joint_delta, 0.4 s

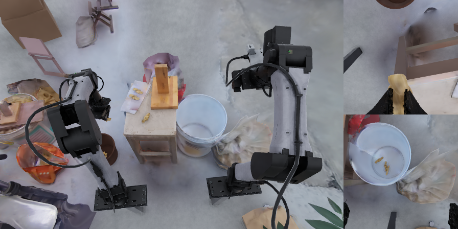R joints -12 78 100 -85 -5 -12, 277 -275 312, 46 -1 -89, 0 -100 1, 94. L joints 11 107 84 -69 0 -58, 333 296 94, -3 0 -100, 93 -36 -3, 13. Camera -141 19 834, 53 -3 -85, -10 -100 -2

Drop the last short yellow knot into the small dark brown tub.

L658648520640498694499
